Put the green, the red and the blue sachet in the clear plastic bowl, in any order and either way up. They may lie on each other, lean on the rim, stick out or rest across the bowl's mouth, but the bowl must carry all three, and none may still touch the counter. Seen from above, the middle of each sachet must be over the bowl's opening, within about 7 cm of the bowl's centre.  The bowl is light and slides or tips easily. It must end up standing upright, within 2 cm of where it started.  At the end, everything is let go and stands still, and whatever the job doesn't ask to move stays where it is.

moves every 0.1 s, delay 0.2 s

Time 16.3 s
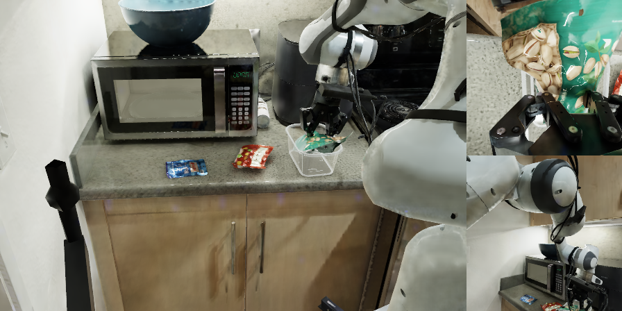C531 R555647508485596478403482487049e581525418

R501503515503498500508
R501504510
R501503506
R501502503
hold
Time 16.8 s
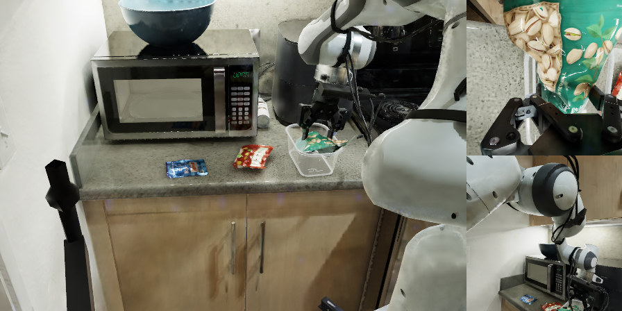C531 R555647512486597481403483484070e581526419

hold
R500498498
R500498498
R500498498
R500499498
R500499498
R500498498
R500499498
R500499498
R500499498
R500499498
R500499498
R500499498
R500499498
R500499498
R500499498
R500499498
R500499498
R500499498
R500499498
R500499498
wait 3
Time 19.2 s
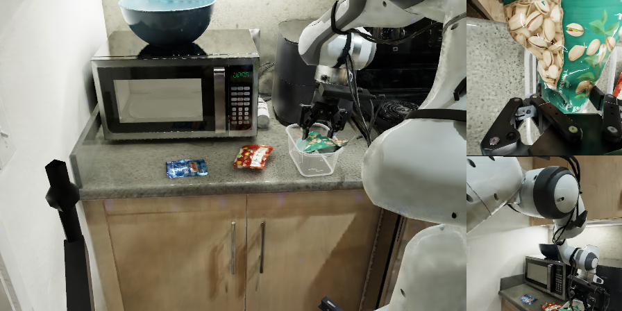C531 R556648513486597481403483484070e581527420

hold
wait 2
R501482501
R502464501501501499500
R496445501502505498518
R489432501503509497518
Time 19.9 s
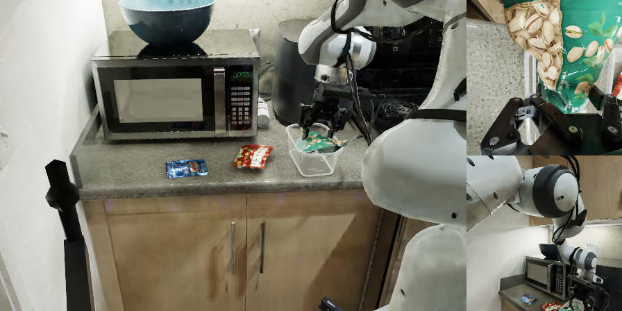C531 R556646513486597481403483484070e580525419

R475441498503511497515
R464454495503511497506
R458470494502510497500
R454485494502509498500
R452494497502510498500
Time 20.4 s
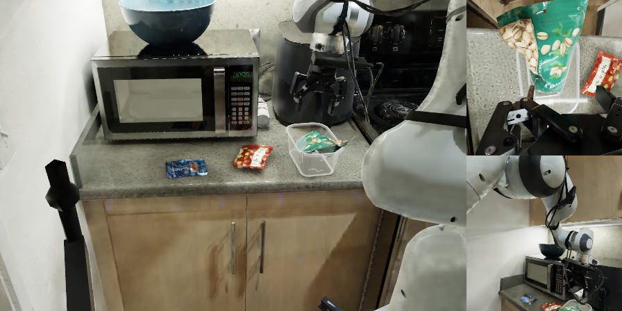C531 R552627514489598486401487491088e577516412

R452498499503510498500
R452503502504510498500
R452505504505510498500
R454507505505510497500
R459515506506510496500
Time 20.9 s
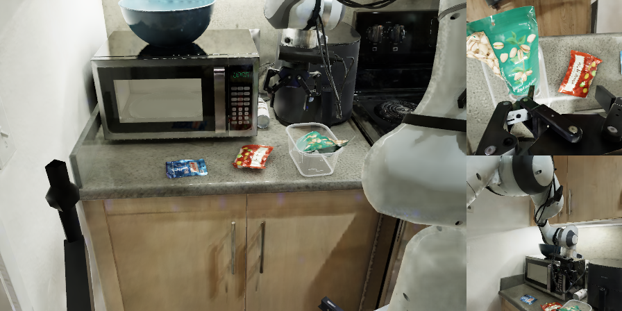C531 R532622511491599489400491501088e569513410

R462524507506510496500
R465530508506509496500
R472540509505509497500
R479547511505509497500
R485548512505509497500
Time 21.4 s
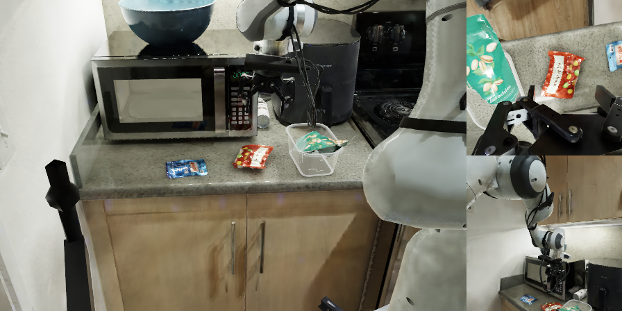C531 R517625509494600493401495511088e562514410

R490541512504507498500
R492536511504506499500
R494530511504505499500
R496526511504505499500
R496524510504504499500
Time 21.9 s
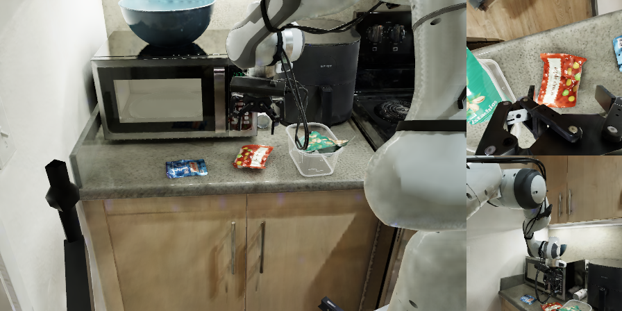C531 R512639509498600496402498519088e558519414

R495521509503503499500
R495520509503503499500
R495519509503503499500
R495518509503503500500
R495519509503502500500
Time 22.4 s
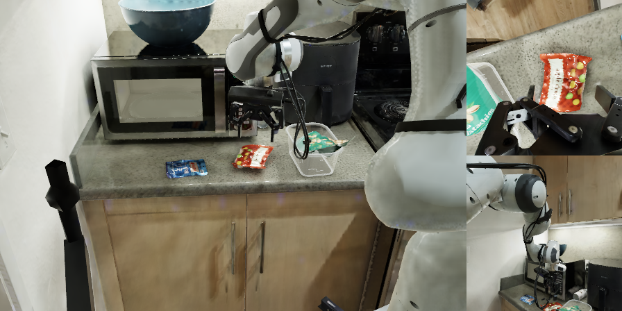C531 R512645510499600498403500524088e557521416

R495516509503502500500
R495514509503501500500
R495511509503501500500
R495509509
R495509508
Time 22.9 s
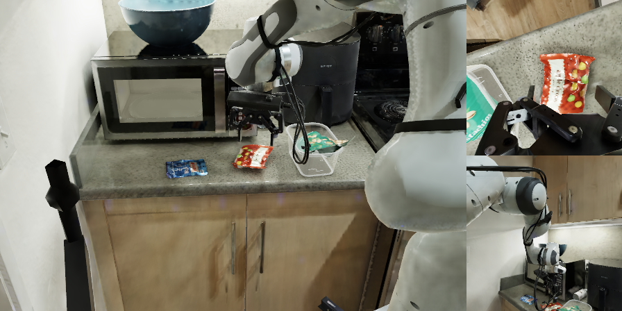C531 R512648510499600498403500525088e556523417

R495509508
R496508507
R497506505
R498503505
R499500504
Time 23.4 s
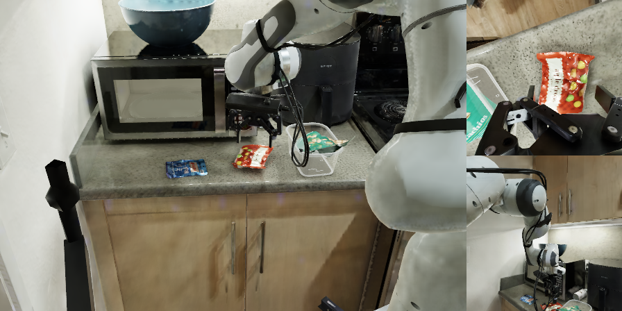C531 R512650511499600500403499526088e555523418

R500499503
hold
hold
hold
hold
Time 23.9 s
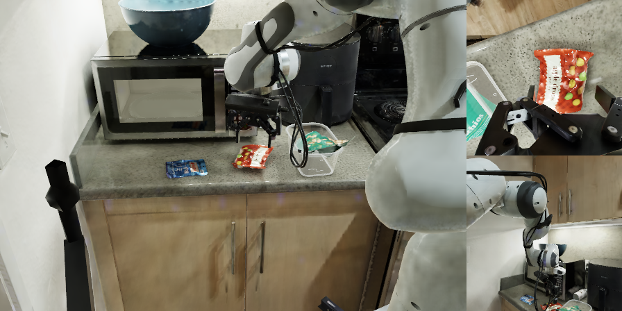C531 R511650512499600501403499526088e555525418

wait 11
R499510502
R498518505
R497520506
R497522508
R496521510
R496519511
R496515511
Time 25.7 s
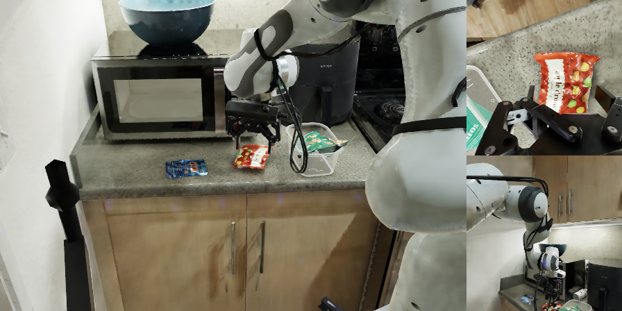C531 R511656512500600499403500526088e554528420

R496512510
R496511510503501501500
R496510509503501501500
R496510509503501501500
R496507509503501501460
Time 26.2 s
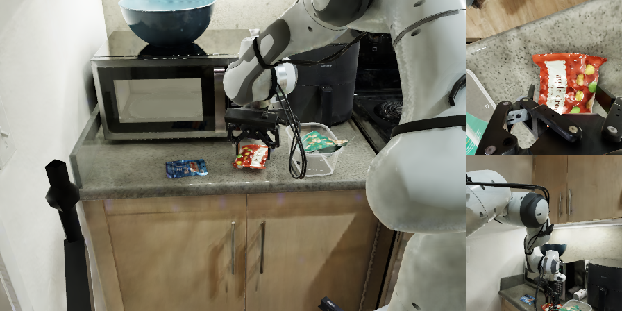C531 R511661512500600498403501526088e554531422

R497505509503501501460
R497502509503501501460
R497501508503501501460
R497500508503501501460
R497500506502501501460
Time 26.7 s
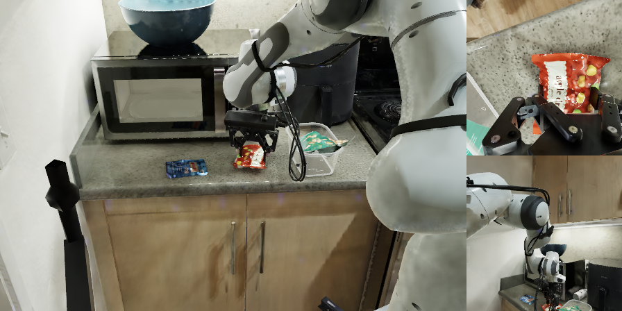C531 R511663512501600498403501526066e553533423

R498500504502501501460
R498501502501500501463
R499501501501500501466
R499501501501500501466
R499501501501500501466
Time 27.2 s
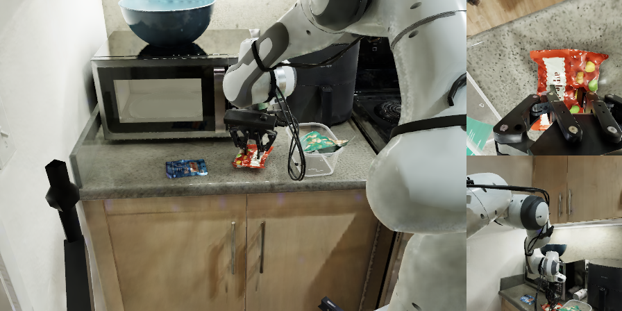C531 R511662514500600500404500526034e553533423

hold
hold
hold
hold
hold
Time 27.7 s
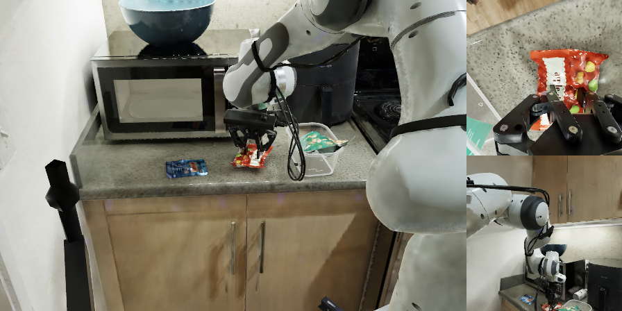C531 R510662515500600501404499526034e553532423

R500482496
R500463492
R500442490
R501426485
R502438482
R504457480496500499490
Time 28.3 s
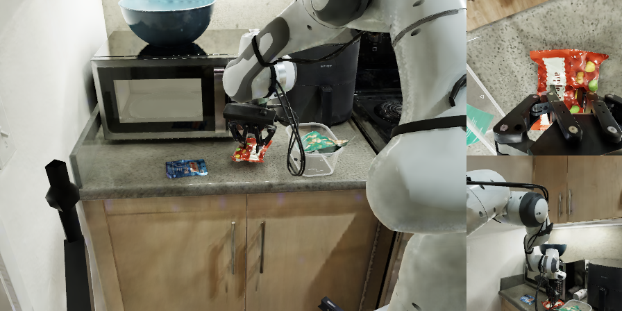C531 R510656516499600504404498526034e553530421

R505477480495500499490
R505490482495500500490
R504494484495500500490
R503493486495500500490
R503491489496500500490
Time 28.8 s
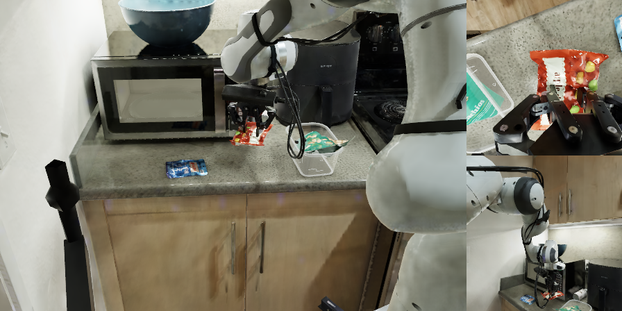C531 R510644515500600504404498527034e554522416

R502491493
R501493496
R501497498
hold
R500502501
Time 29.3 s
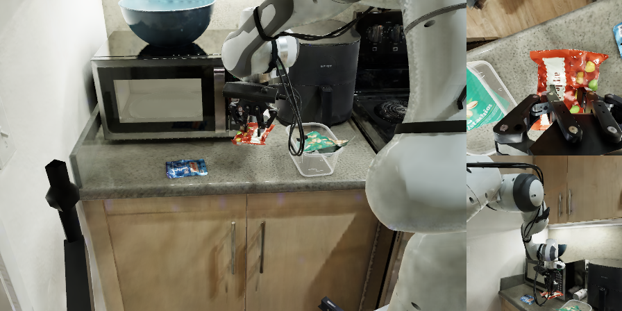C531 R510642512500600501404500528034e555520415

R499502501
R499502502
R499502502
R499502502
R499502502
R499502502
R499502502
R499502502
R499502502
R499501502
R499501502
R499501503
R499500503
R502483496499498500490
R505465490497496499490
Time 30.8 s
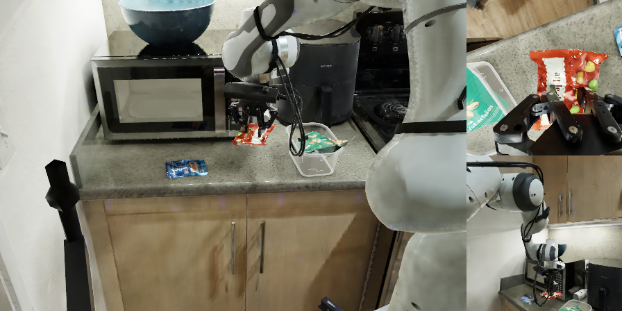C531 R511642511500600500404500527034e555520415

R516449491494494498490
R528436493492493497490
R539444500492494497490
R545457505493494498490
R544473507493495498490
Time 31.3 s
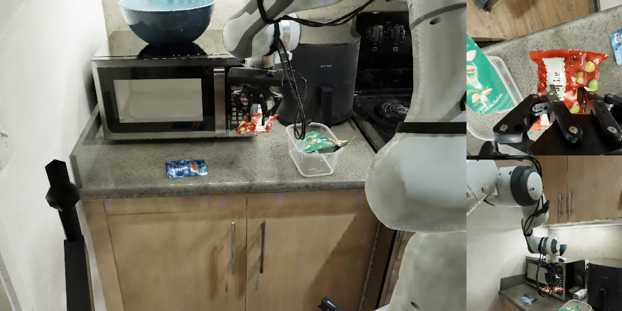C531 R514631511501600496402502521034e556517413

R544487509493495498490
R543494512493495498490
R541498514494495498490
R542503516493495498490
R544505517493495498490
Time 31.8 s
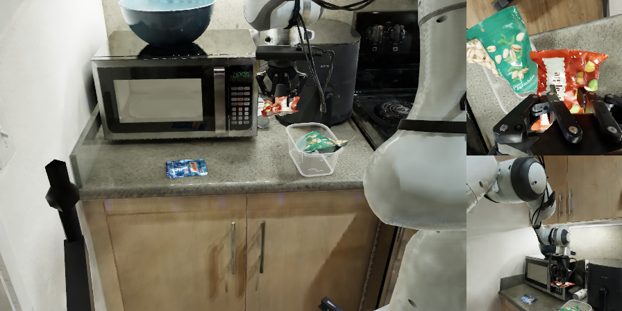C531 R529621514503599490401505515034e561515412

R543506517494495498490
R542514517494495498490
R539520515494495497490
R534523513494496497490
R525526510495496496490
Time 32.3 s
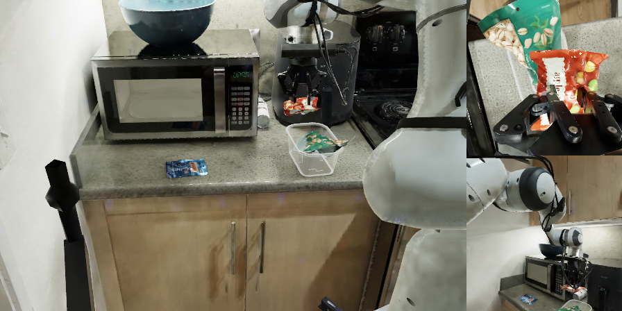C531 R546624520504598483400506508034e565523418

R518524507496497496490
R513521505497498496490
R510516503498498496490
R510510502498498496490
R509508502499499496490
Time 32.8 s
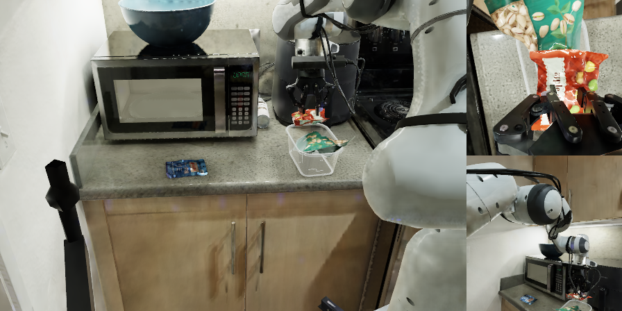C531 R552634522505597478400506504034e566531423

R509506502499499496490
R509507501499499495490
R508508501499499495490
R508509501500499495490
R507507502500499496490
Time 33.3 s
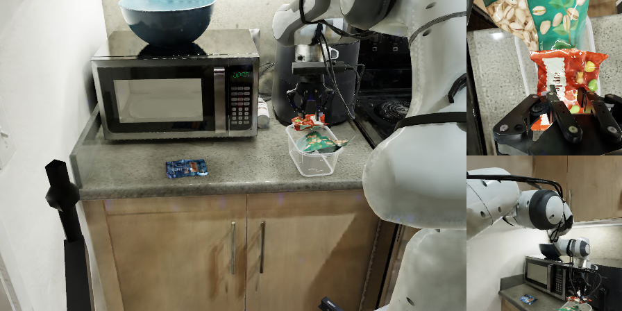C531 R552638523505597477400506503034e566533425

R507504502500499496540
R507503502500499496540
R507503502500499496540
R507502503501499496533
R507501503501500496523
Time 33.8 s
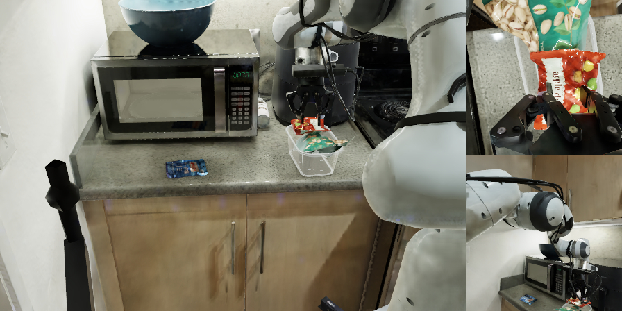C531 R552639522505597476400506503047e566534425

R505500502501500496515
R503500502500500497506
hold
hold
hold
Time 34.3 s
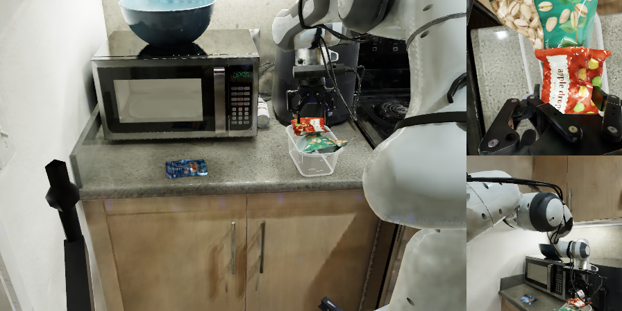C531 R554640523508597477400509502075e566535426

hold
R501499498
R500499498
R500499498
hold
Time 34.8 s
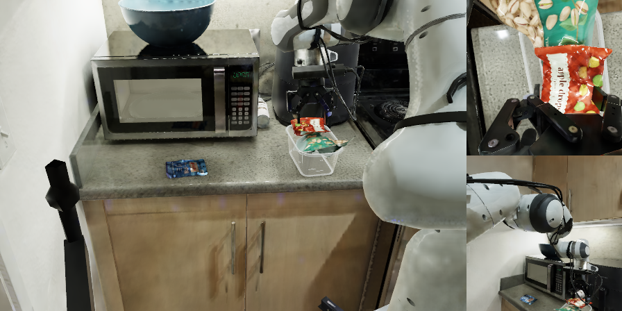C531 R554640524509597477400509502075e566536426

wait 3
R498482496501501500500
R497463493501503500500
R485457488502508500513
R472456482503513500513
R464464478503515500510
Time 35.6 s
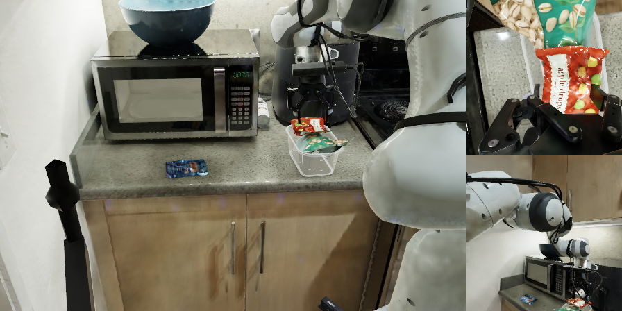C531 R554638523509597477401510504075e565535425

R459480471502516501500
R457492468502517501500
R458500468503517501500
R459504468504518501500
R459506467505518501500
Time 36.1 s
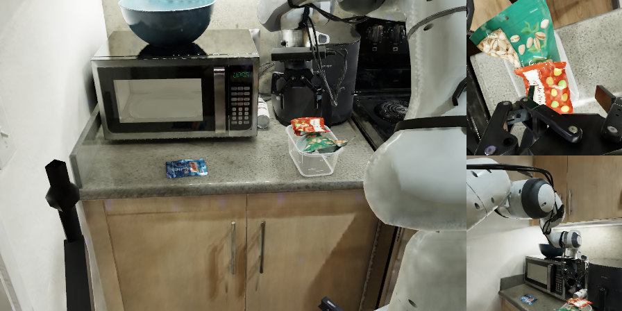C531 R543626519507597479403512521088e562526420

R461505467505518501500
R461505467505518501500
R461504468505519501500
R462504469505518501500
R461504472506519501500
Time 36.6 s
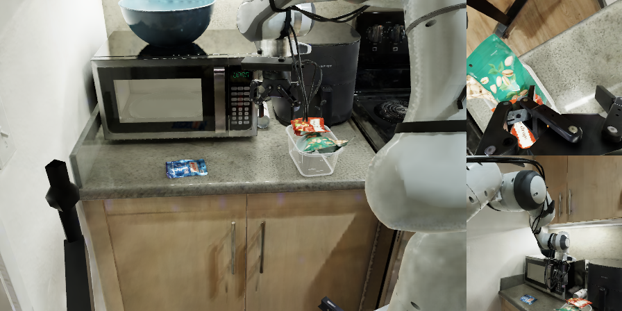C531 R525630510504598481411512544088e557520415

R460504475506519501500
R461504478506519501500
R459504482505519501500
R458504485505519501500
R458504488505518501500
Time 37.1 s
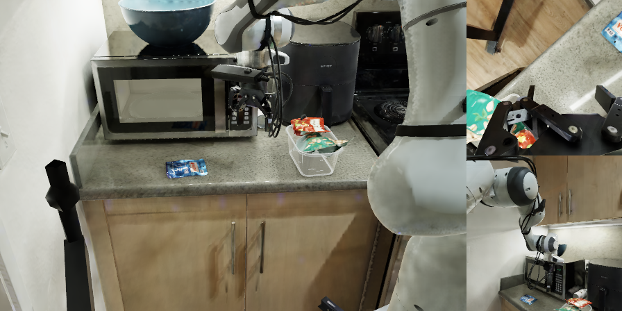C531 R509633502502599485423511563088e551517411

R457505491505518501500
R455507494505519501500
R455509497505519502500
R454511501505519502500
R452512505505519502500
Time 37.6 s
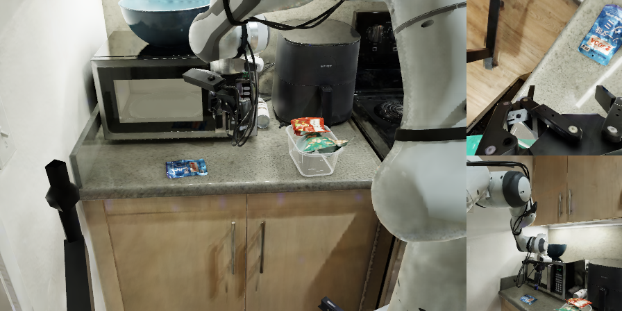C531 R493634498501599490439509579088e544517409

R453513508505519502500
R453517510505519502500
R455521511505518502500
R459522512504517502500
R468519512504513502500
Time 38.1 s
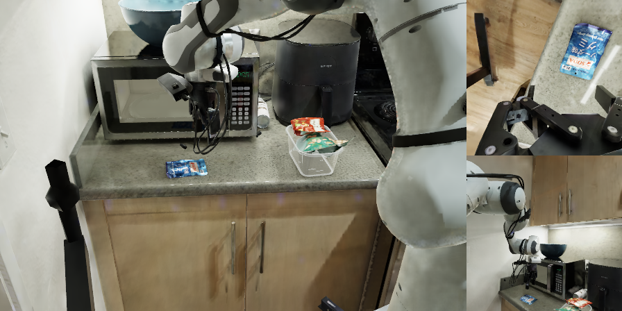C531 R476638497501600495458505591088e536522410

R476519513503511502500
R484519514503510502500
R488518513503509502500
R490517512503508503500
R490515510502507503500
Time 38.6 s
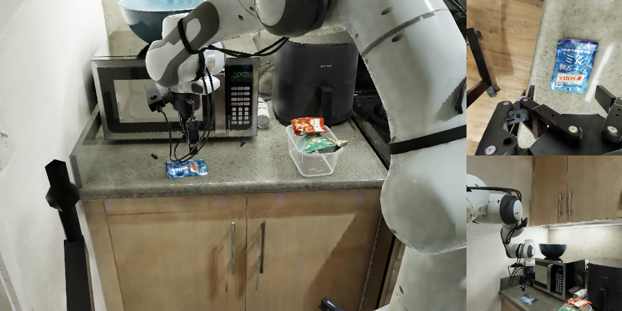C531 R467645499502600497472503596088e529529412

R491512509502506503500
R491511508502505503500
R491510507502505503500
R491511507502505503500
R492509506502504503500
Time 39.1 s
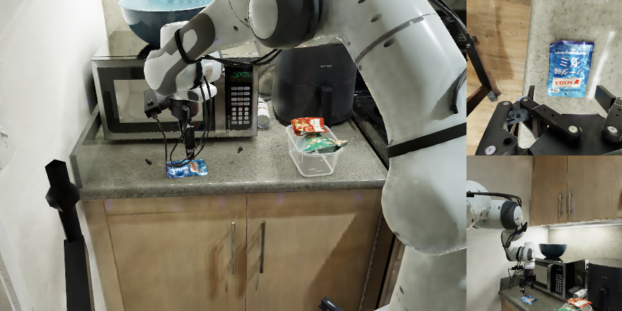C531 R466650501502600499479502598088e527534413

R493506505502503503500
R494504504501502503500
R494502504501501503500
R495501503501501503500
R495501503501501503500
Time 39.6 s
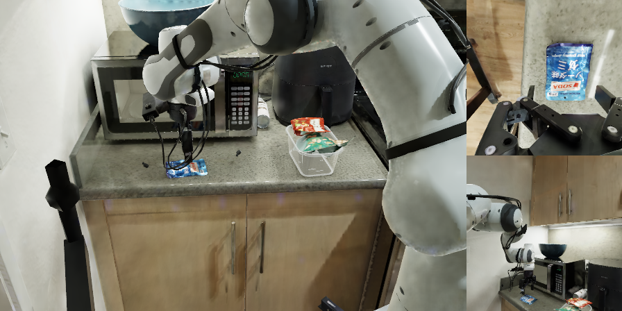C531 R465652502502600500482501598088e526536413

R496501502
R498502501
hold
hold
hold
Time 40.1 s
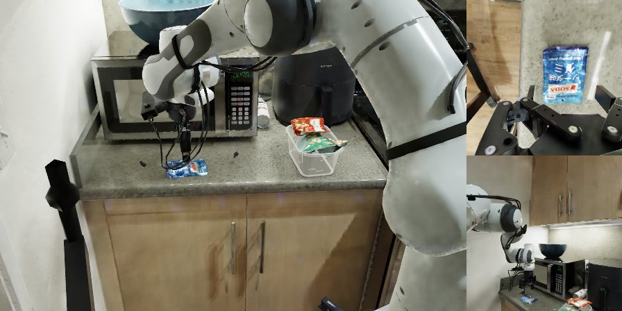C531 R463652503500600501483499599088e526536413

hold
R501499499
R501499499
R501499499
R501499499
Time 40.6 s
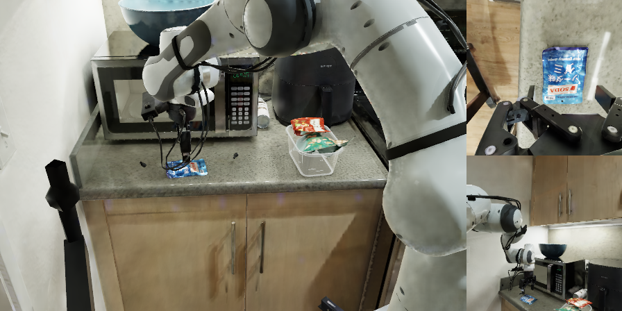C531 R463652503500600501483499599088e526536413

R501499499
R501499499
R501499499
R501499499
R501499499
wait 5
R500509502
R500517504
R499523506
R497526508
R496522508
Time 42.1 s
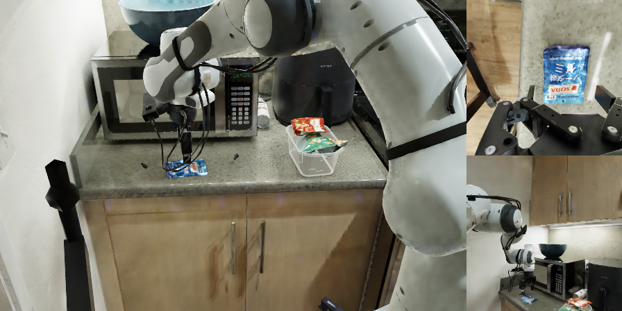C531 R464654502500600500483500598088e526537414

R495520509
R494517509
R494516509
R494516509
R494517509
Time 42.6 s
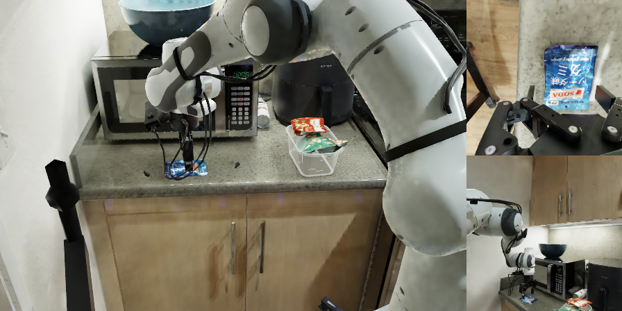C531 R464659502500600500483500598088e525540415

R494516509
R494513509501501501460
R494510508501501501460
R494507508500501500460
R494506507500501500460
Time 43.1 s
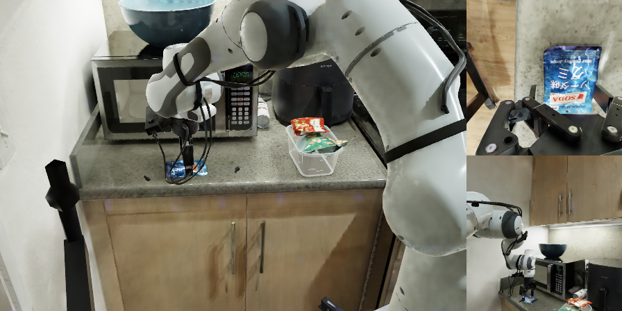C531 R464663503500600500483500598085e525542415

R494505507500500500460
R495506506500500500460
R496505505500500500460
R497504503500500500463
R498505500499500500470
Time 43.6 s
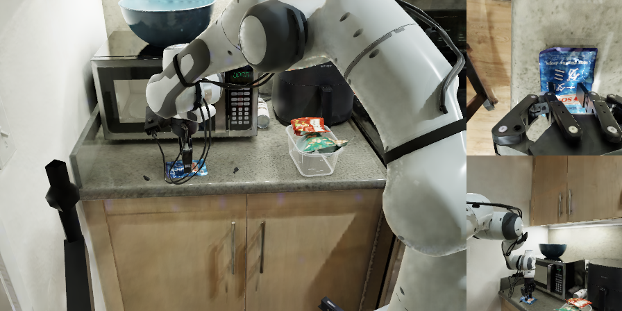C531 R464663504499600501483499599034e524543416

R498505500500500500470
R498505500500500500470
R498505500
R498504500
R499504499
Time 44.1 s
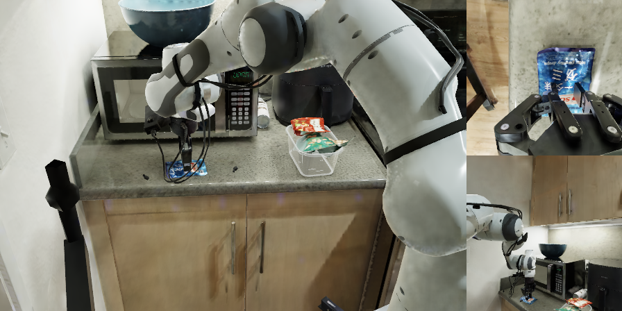C531 R463663505499600501483499599030e524543416

R499505499
R499504499
R501485497
R503465495
R508445489
R515428483
R517439480
R517457479
R515477481
R513491483
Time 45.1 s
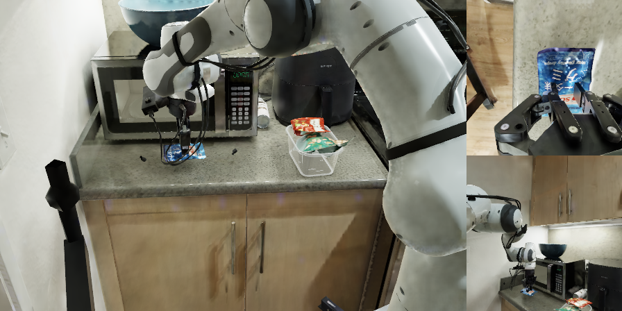C531 R463650506498600503483497599030e526536414

R512495486
R509496489
R507496492
R504498494
R502500497
